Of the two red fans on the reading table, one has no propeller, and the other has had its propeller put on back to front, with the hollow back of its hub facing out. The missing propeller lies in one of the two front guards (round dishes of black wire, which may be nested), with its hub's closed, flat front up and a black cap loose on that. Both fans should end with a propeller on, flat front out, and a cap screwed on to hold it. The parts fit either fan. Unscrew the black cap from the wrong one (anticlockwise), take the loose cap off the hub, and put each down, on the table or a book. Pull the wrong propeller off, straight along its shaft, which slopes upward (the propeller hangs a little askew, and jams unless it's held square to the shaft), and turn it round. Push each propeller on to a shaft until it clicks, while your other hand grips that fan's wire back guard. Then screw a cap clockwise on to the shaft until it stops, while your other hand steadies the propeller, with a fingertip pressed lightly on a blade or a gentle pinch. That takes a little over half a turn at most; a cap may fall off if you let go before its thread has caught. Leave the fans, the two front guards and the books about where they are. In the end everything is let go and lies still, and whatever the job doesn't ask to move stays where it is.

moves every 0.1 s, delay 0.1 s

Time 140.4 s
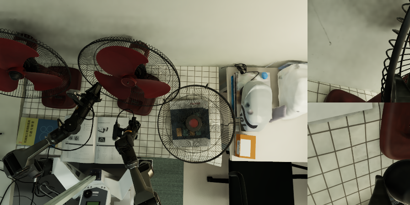C581 R477754262512590542506457590046 L438720308542521588578441477009

R499416529521472478490
R499415526521474476490
R499414524522476475490
R499415522521478473490
R499415522521480472490
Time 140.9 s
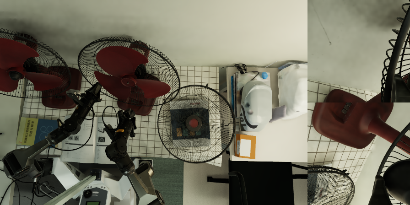C581 R475722274515568572456440567046 L438720308542521588578441477009

R499416520520483471490
R499417519521485470490
R500430516518489475490
R501442515515493479490
R501461512510496487490
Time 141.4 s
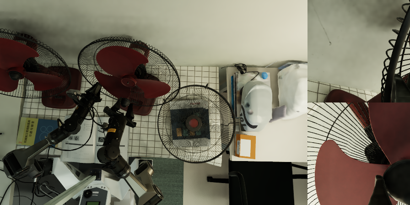C581 R473694284519543589422452540046 L438720308542521588578441477009

R502476508507498494490
R502485503505499498490
R503487500504500500490
R504488498503501501490
R505489498503501501490
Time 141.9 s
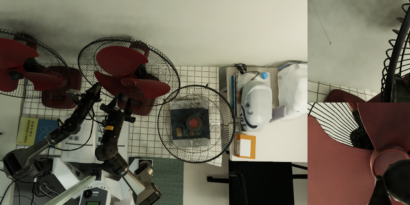C581 R472691286518538591418455535046 L438720308542521588578441477009

R505489498503501501490
R505489498503501501490
R504490497503501501490
R503492498
R502495498
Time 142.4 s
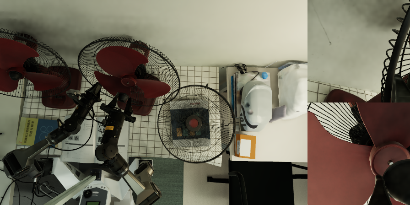C581 R473689286519537591418455535046 L438720308542521588578441477009

R501497498
R501499498
R501499498
hold
hold
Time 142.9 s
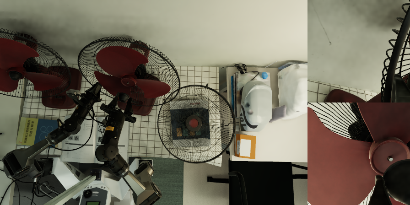C581 R473688286519536591418454535046 L438720308542521588578441477009

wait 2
R501502503
R501503506
R502505513
R503508520
R501511525
R500513527
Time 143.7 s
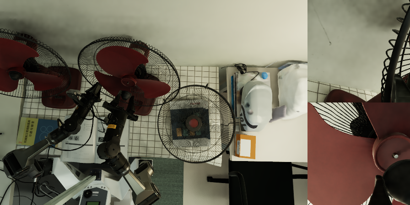C581 R476689290520535592419453536046 L438720308542521588578441477009

R499513524
R498511521
R498510517
R498508515
R498506514
